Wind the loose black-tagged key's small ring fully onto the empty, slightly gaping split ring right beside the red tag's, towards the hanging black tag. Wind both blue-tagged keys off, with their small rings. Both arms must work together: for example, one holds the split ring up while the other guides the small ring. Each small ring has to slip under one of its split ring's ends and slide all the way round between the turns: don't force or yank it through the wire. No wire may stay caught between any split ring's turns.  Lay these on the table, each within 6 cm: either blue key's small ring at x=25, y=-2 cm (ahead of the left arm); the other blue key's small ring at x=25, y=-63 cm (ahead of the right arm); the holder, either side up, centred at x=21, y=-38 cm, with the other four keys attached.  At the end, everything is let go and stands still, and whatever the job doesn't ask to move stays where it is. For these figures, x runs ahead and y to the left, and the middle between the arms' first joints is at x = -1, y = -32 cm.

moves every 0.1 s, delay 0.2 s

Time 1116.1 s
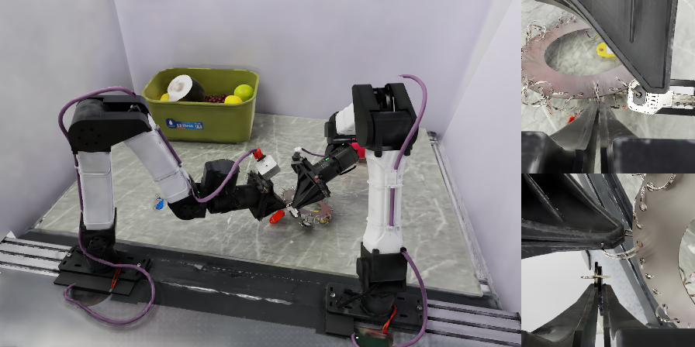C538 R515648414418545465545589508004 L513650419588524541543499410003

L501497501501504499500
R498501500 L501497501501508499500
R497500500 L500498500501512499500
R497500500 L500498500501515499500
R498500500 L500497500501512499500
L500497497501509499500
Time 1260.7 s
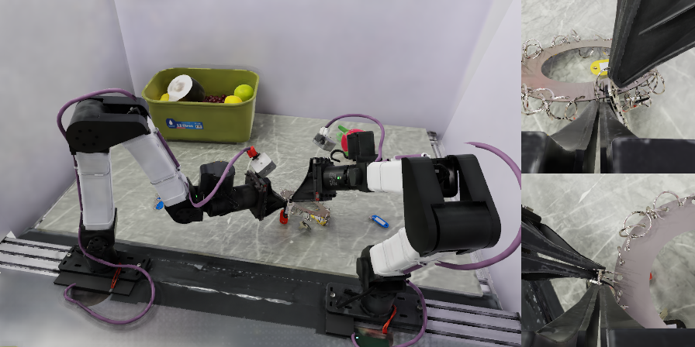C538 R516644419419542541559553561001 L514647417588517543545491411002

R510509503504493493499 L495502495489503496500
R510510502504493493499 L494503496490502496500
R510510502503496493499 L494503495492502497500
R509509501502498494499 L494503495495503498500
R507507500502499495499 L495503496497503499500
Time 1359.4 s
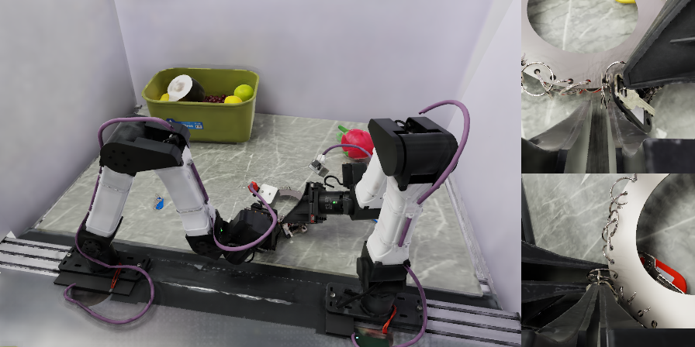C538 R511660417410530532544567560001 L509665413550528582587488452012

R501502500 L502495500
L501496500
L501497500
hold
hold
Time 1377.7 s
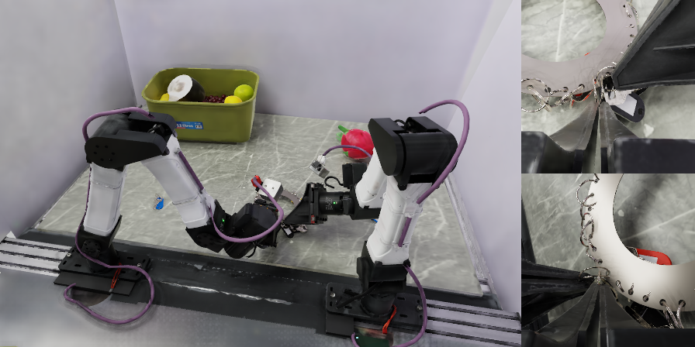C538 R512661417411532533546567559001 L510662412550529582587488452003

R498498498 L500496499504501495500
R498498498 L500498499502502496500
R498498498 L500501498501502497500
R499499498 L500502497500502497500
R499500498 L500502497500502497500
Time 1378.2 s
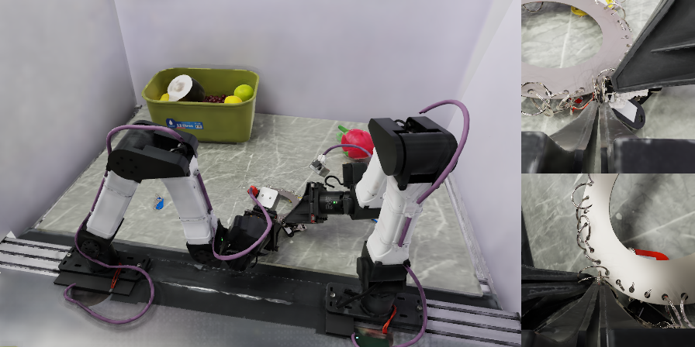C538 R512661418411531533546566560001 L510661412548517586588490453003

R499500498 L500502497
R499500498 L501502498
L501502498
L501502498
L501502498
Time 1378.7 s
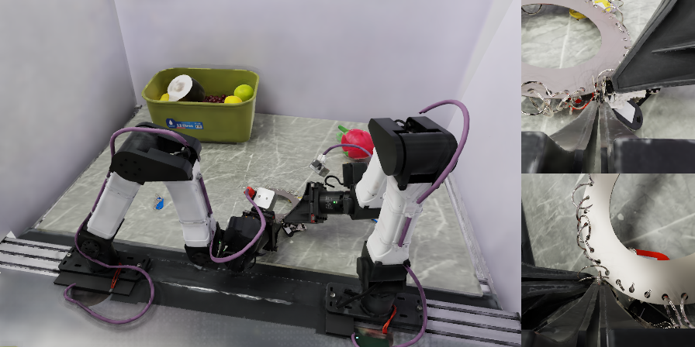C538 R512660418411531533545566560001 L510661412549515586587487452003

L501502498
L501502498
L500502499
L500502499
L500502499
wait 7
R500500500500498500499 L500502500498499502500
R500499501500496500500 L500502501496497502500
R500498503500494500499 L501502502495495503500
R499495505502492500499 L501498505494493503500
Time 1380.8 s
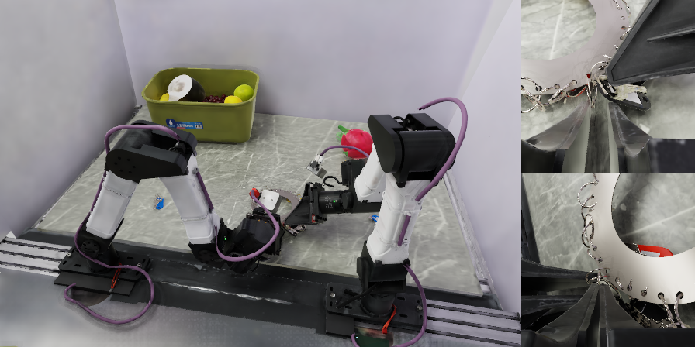C538 R512662416409533527542569558001 L511665411548522585588487454012

R499493507505499501499 L498489508501496499500
R500495505504499500499 L498490507501496499500
R500496504503500500499 L499492505501497499500
R500497503 L498495505501497499500
R500499501 L497498505501497500500
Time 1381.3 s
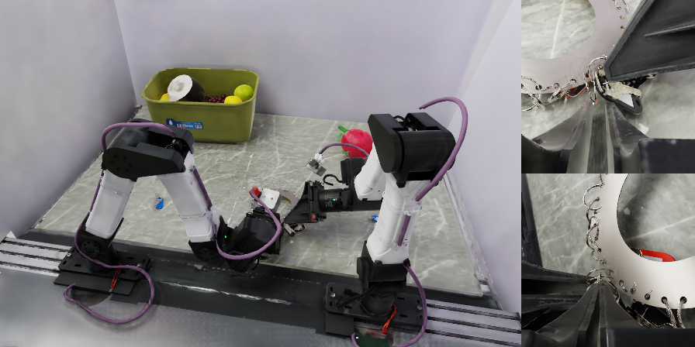C538 R512661417409532525541568561001 L511663410548523585588487454011

R500499501 L496499505501497500500
L497500504
L499499503
hold
hold
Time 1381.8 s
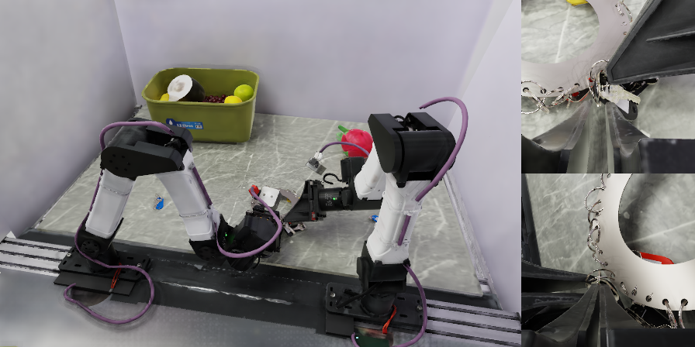C538 R511660418409531526540567562001 L511663411546522586589487456011

hold
hold
hold
hold
hold
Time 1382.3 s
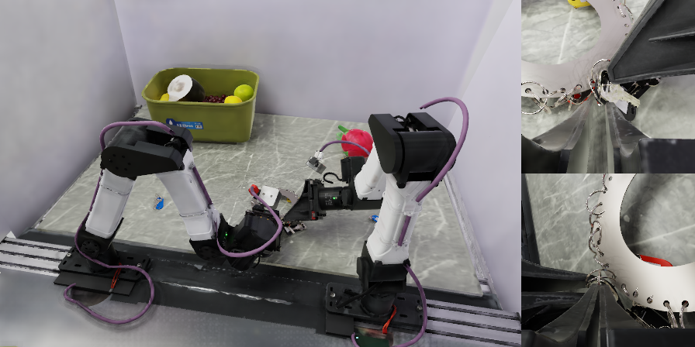C538 R511660418409531526540566563001 L510662412545522587589487457011

hold
hold
hold
hold
hold
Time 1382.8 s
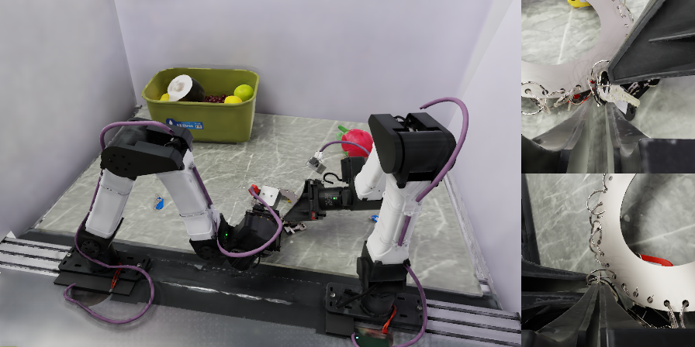C538 R511660418409531526541567563001 L511662412545522587589487457011

L500502499
L500503499
L500504498
L499505498
L499505498
L499505498
L499505498
L499505498
L499505498
L499505498
L499506499
L498505499
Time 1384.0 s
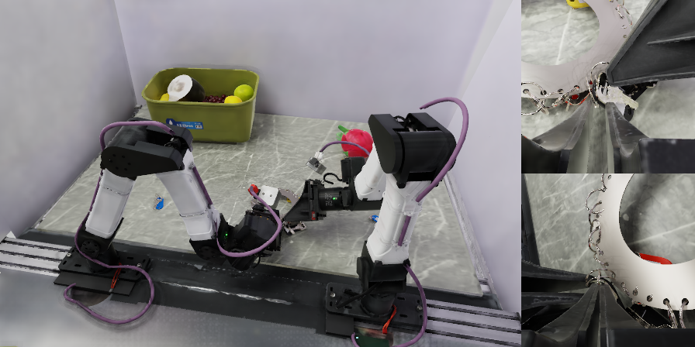C538 R512660418409531526541567562001 L511662412545522587589485457011

L498504500
L499501500
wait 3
L499500500495501503500
L499500501490502505500
L499498501486503507500
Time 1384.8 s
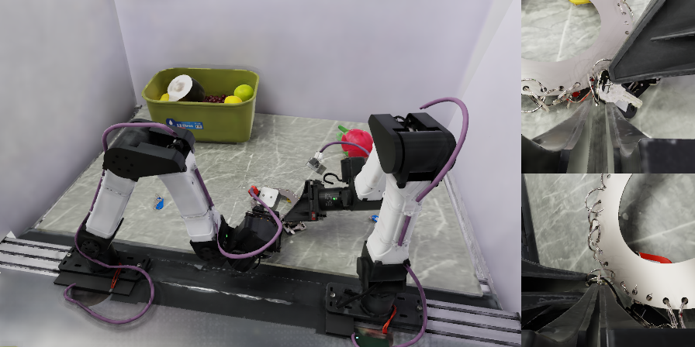C538 R512660418409531526541567562001 L511663412545522587589486457011

L504492500482504506500
L505490501480504506500
L502495499479504508500
L499499499479504509500
L498499500479504509500
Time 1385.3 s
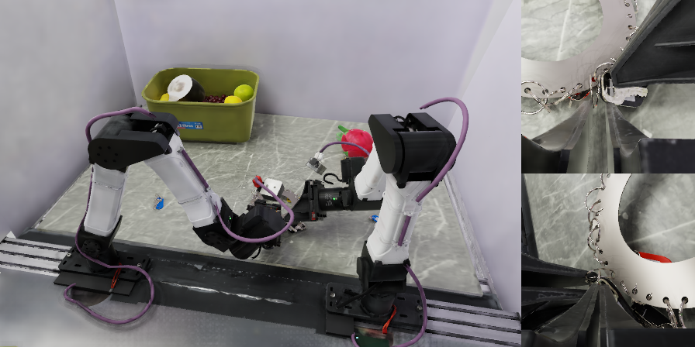C538 R512660418409532526541567562001 L511663412544537582590486458011

L498497500479504508500
L499494499478504508500
L499492499478504507500
L499490499478504507500
L499490499484503504500
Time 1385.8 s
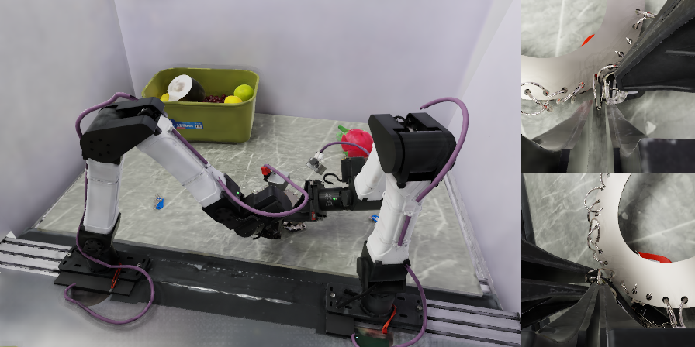C538 R512660418409532527541567562001 L511664413541559570590487459011

L499489499489501502500
L499488499494501499500
L501487499496500498500
L502486499497501497500
L503486499497501497500
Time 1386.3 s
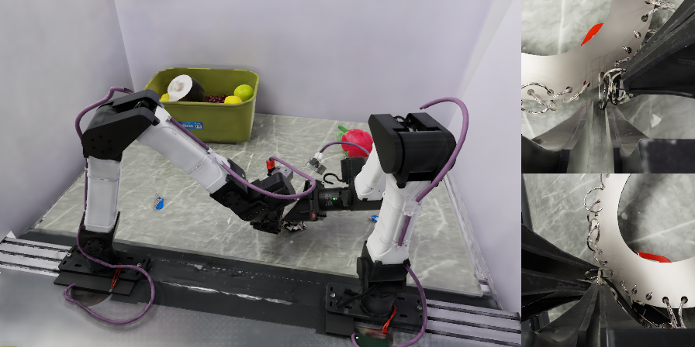C538 R512660418409532527541567562001 L510665414537571560590488459011

L503486500497500497500
L503490500
L502496500
hold
L499503500
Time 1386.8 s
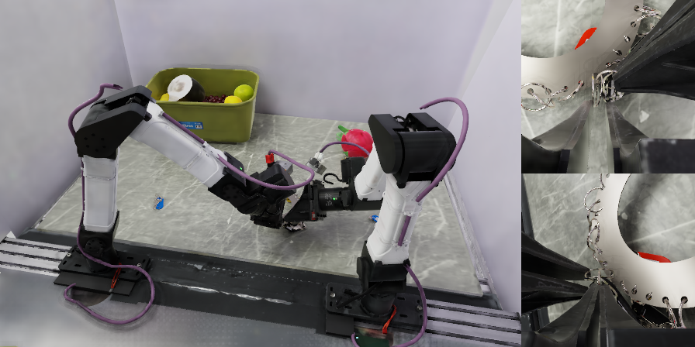C538 R512660418409532527541567562001 L511661414539571558590484459011

L499502500
L500502500
L500502501
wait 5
L500501501496501502500
L500501502492502504500
L501501503488502506500
L500503501486503507500
L497508497484504509500
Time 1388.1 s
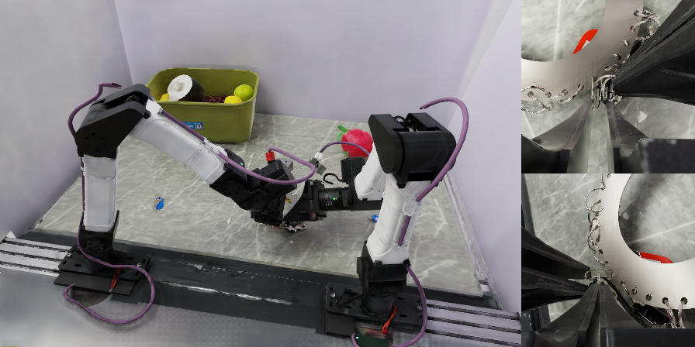C538 R512660418409531526541567562001 L511660415539574556590482461011

L494512494483505511500
L494512493482506511500
L494512493482506511500
L494511493482507511500
L494511494482507511500
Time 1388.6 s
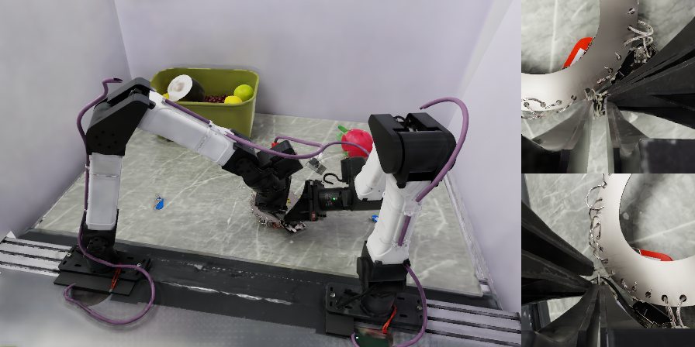C538 R512660418409531526541567562001 L513658417535584542591480464011

L494511494487506509500
L494511494492505507500
L494510494496504505500
L495510494497504504500
L496508495498504503500
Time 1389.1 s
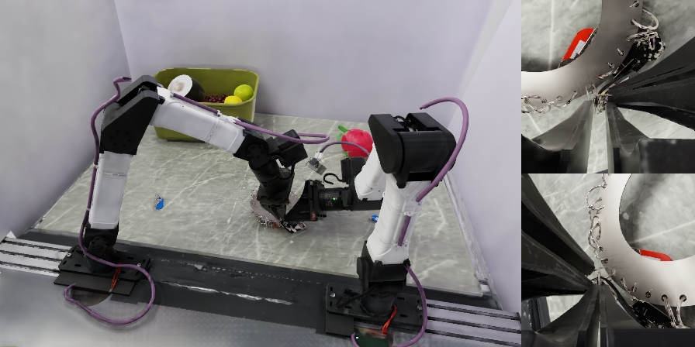C538 R512660418409531526541567562001 L512659418530591527591481464011

L496508495498503503500
L496507496499503503500
L496506497499502503500
L497504498
L499502499
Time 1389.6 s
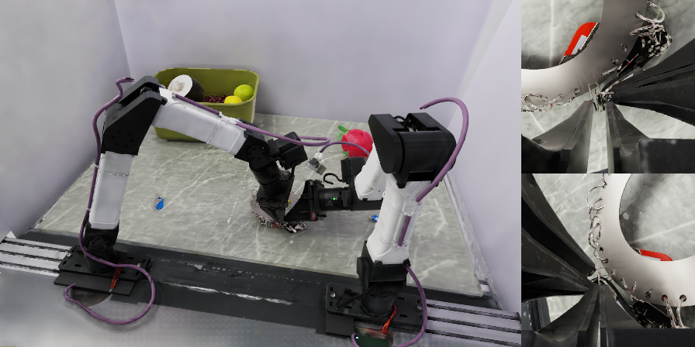C538 R512660418409531526541567562001 L512660417528593525591482462011

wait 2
R500499501 L498499499
R499499501 L497499499
R498499502 L496499499
R497499502 L496499500
R498499503 L495498500
R497499504 L494498500
R496499504 L493498501
R496499504 L493498501
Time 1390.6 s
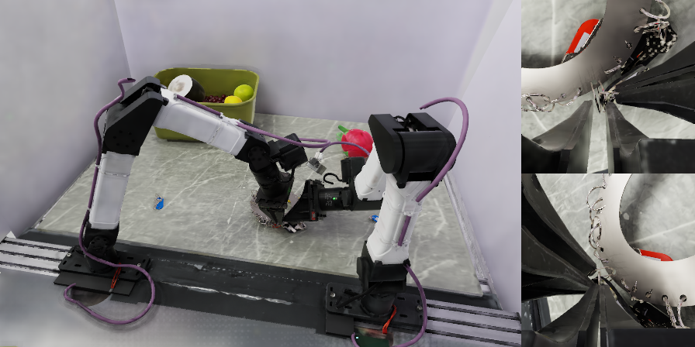C538 R512660418409531526541567562001 L511661416528593524591483461011

R497499504 L493498501
R498500504 L494498501
R498500504 L494498501
R498500504 L494498501
R499500504 L495497501
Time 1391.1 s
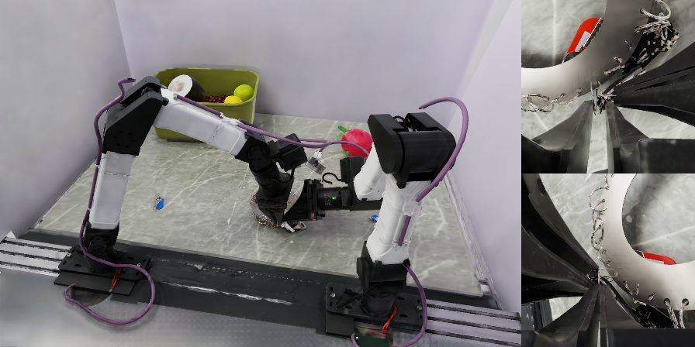C538 R511660418409531526540568562001 L511661416527593524590483461011

R499500504 L496497502
R500500504 L498498502
R500501503 L499498501
R500501503 L499498501
R500501502
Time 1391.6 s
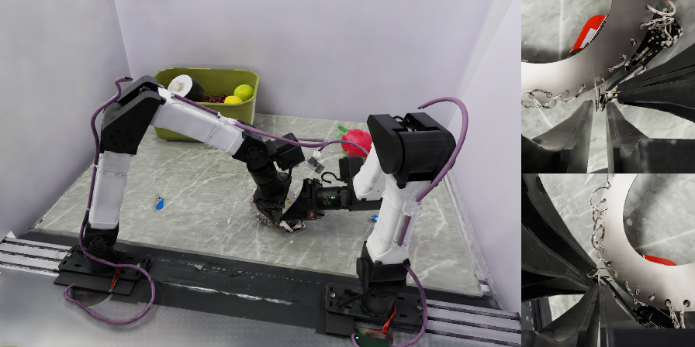C538 R510659418409531526541567562001 L510661416528593524591483461011

R500501502
hold
L502499501
L502498501
L503498501
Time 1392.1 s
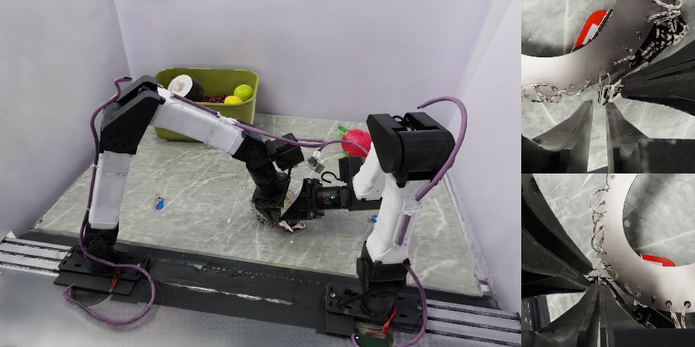C538 R510660419409531527541567562001 L509661416526594523591484461011

L503498501
L503499500
L503499500
L503499500
L503499500
L504500500
L504500501
L505501501
L505501501
L506502501
L505502501
L505502501
L505502501
L505502501
L505502501
L505502501
L504502501
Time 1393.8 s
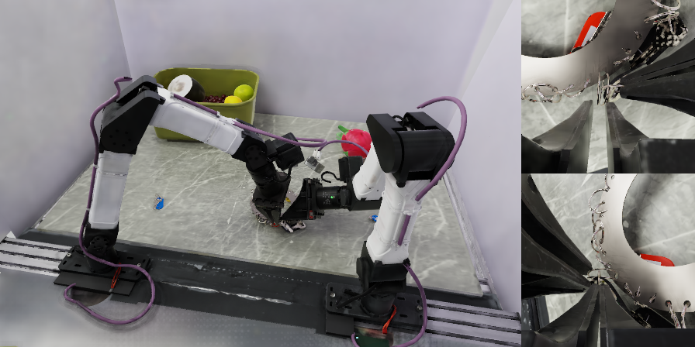C538 R510660419409531527541567562001 L509661417527593524591484461011

L503502500
L501503500
L500504499
L499503499
hold
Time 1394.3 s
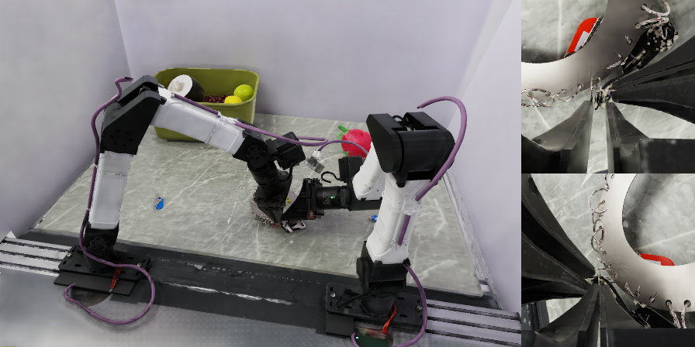C538 R510660419409531527541567562001 L510661417528593524591483461011

hold
hold
hold
hold
hold
hold
L499500500
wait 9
L499500500500500500495
L499500500500500500495
L498500500500500500495
hold
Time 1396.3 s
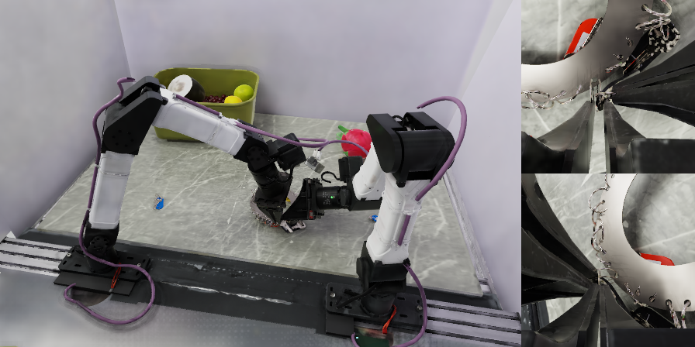C538 R510660419409531527542567562001 L510661417528593524591483461007

hold
hold
L499500500500500500508
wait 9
L499500500503499499500
L498500499507499497500
L498500499510498496500
L498500500513497496500
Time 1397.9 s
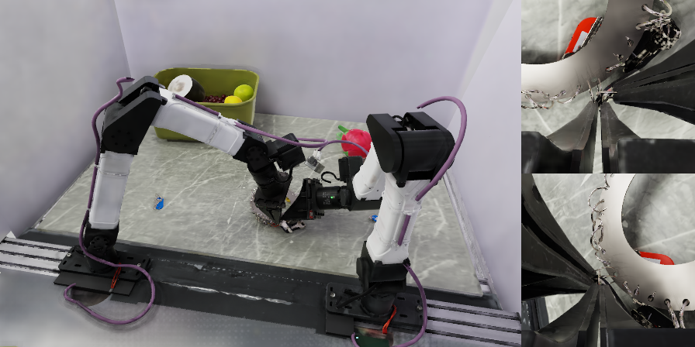C538 R510660419409532527542567562001 L510661417529593525590482461004

L498500501514496497500
L498500502514495497500
L497500502514495497500
L497500502514495496500
L497500501514495496500
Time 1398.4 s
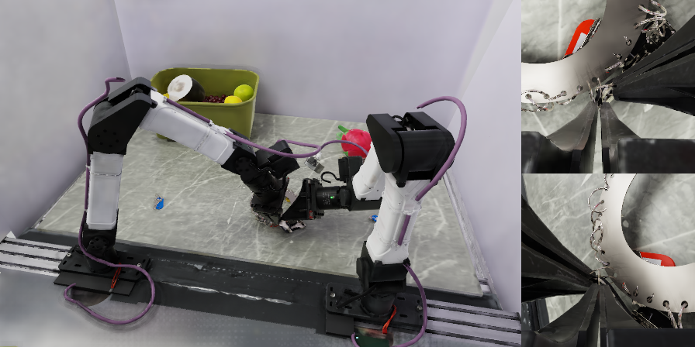C538 R510660419409532527541567562001 L510661416535586538589482459004

L497500501514495496500
L497500501514495496500
L497501501513495496500
L497501501510496498500
L497501502506496499500
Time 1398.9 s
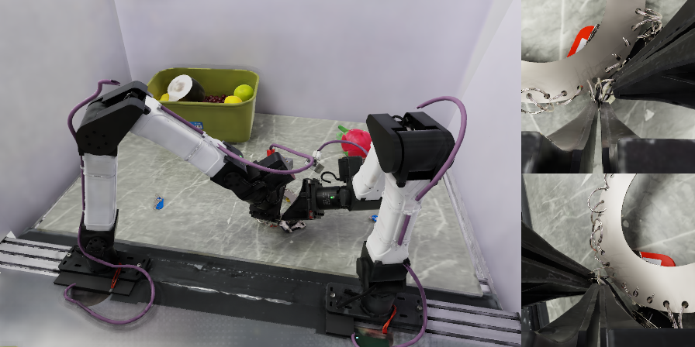C538 R510660419409532527541567562001 L510661416539577550589482458004

L497501502503497501500
L497501501502497501500
L497501500502498501500
L497501500502498501500
L497501502502497501500
L497501502
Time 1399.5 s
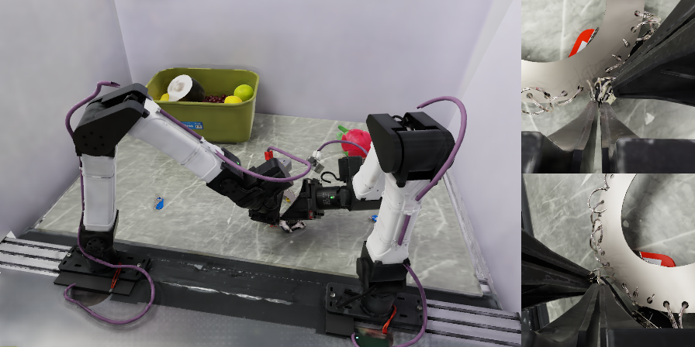C538 R510660419409531527541567562001 L510661415540573555589483458004

L497501502
L498501501
L498502500
L498502500
L498502500
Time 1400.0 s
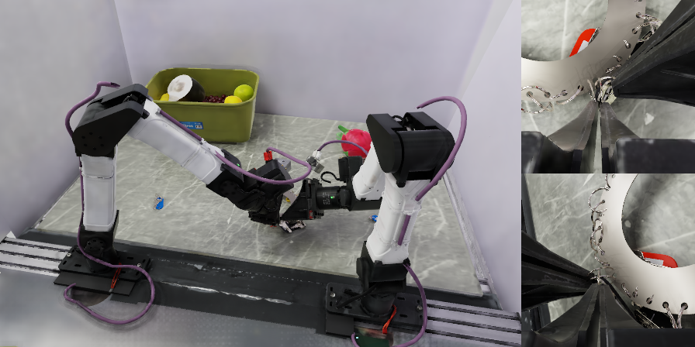C538 R510660418409531526541567562001 L510661415539572557590483459004

L499502500
L499502500
L498502500504500499500
L498502499509499497500
L498502499513498496500
L498502500515498495500
L498502500515498494500
L498502500515498494500
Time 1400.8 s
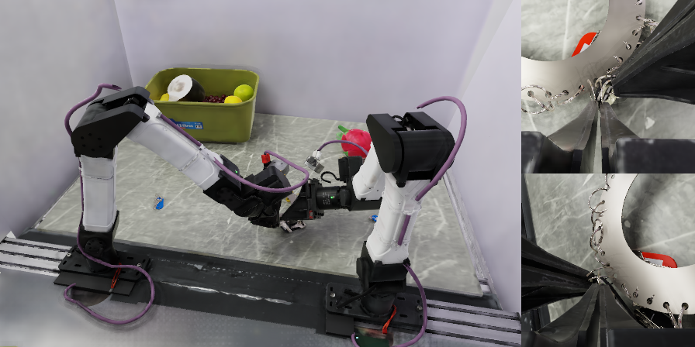C538 R510660419409531527541567562001 L509661415541566563590483460004

L499502500516498495500
L500503500516499495500
L501503501517499495500
L502502500516499494500
L502502500516499494500
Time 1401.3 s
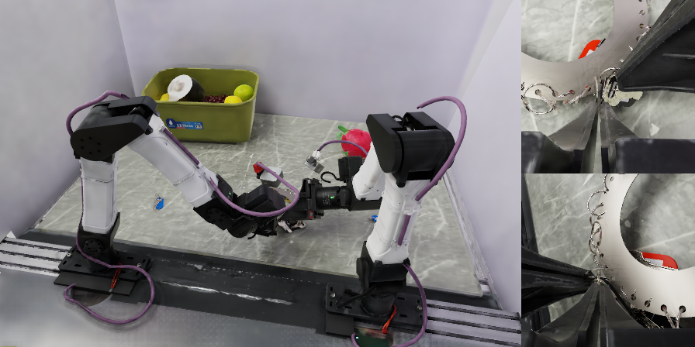C538 R510660418409531526541567562001 L508661414543550576590484460003

L502501499516499494500
L502501499516499493500
L503500499516499493500
L503500499516499493500
L503499498516500493500
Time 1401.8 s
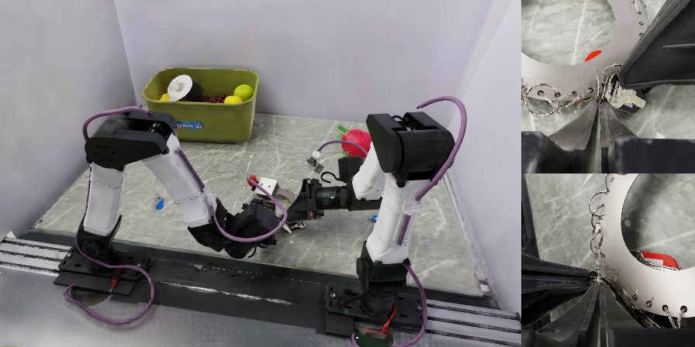C538 R510660418409531526541567562001 L508662414543531585590486459003

L503497498512501495500
L503495498507502496500
L504493498503502497500
L504494497502502497500
L505495497501502497500
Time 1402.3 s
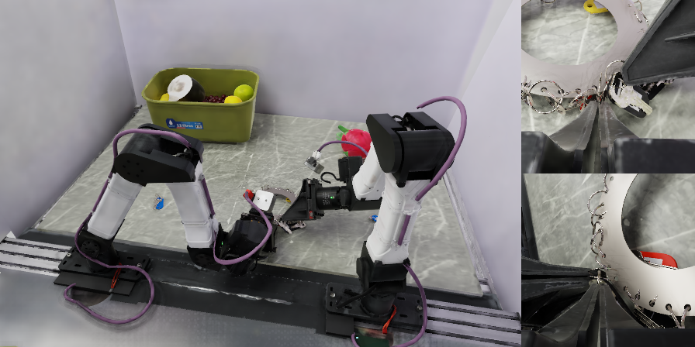C538 R510660419409532527541567561001 L508664414542515589590489459003

L505496497500503497500
L506496497500503497500
L506497497499503497500
L506498497499503497500
L506498497499502497500
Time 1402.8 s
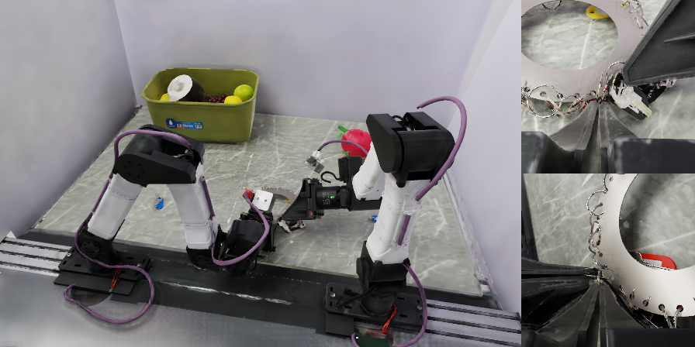C538 R510660419409531527541567562001 L507663414542513590591490459003

L506499497499502498500
L505499497499502498500
L505499497
L505499497
L504499498
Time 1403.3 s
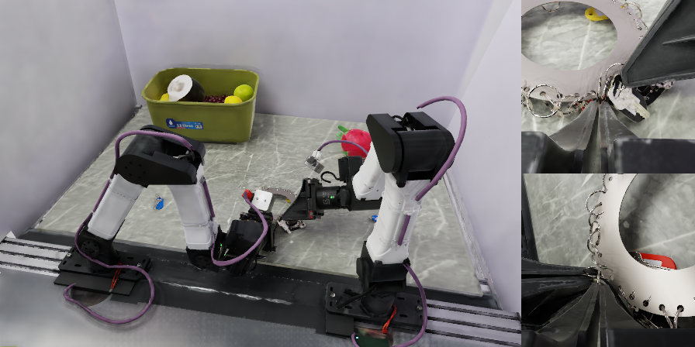C538 R510660419409531527541567562001 L507662414543513590590489459003

L504499498
L504499498
L503499498
L503499499
L503499499
L502499499
L502499500
hold
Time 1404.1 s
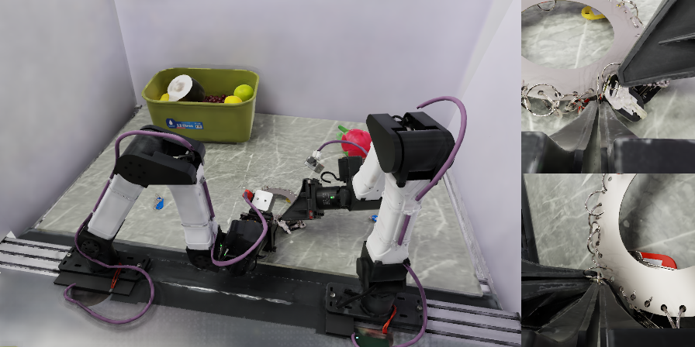C538 R510660419409531527541567562001 L508663413544513589590488458003

hold
hold
hold
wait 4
L499500501500500500514
L499500501500500500508
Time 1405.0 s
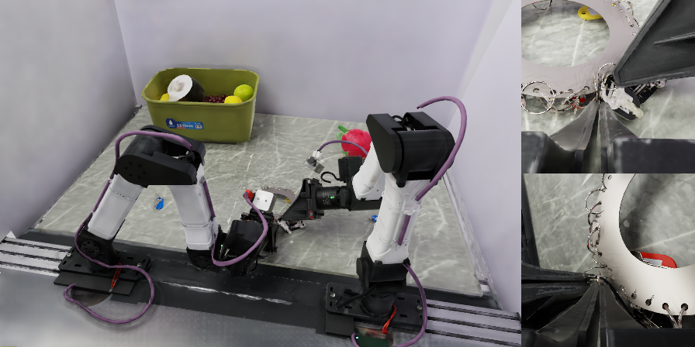C538 R510660419409531527541567562001 L508662413544513589590488457003

L499500501500500500505
L497501501
L496501502
L496501502
L496501502
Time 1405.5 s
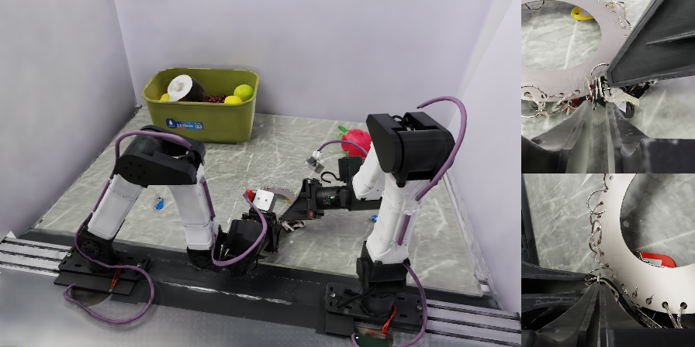C538 R510660419409531527541567562001 L509662413546513588589486456011

L497501501
L497501500
L497501501
L497501501
L497501501
L497501500
L497501501
L497501501
L497501501
L497501500
L498501501
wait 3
